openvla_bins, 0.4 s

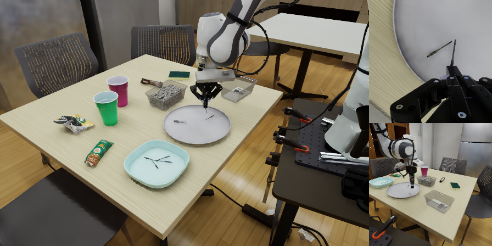R 83 -75 1022, -1 81 58, -99 9 -13, 3. Camera 583, -1 -82 -58

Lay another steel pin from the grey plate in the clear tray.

129 128 128 128 128 128 0
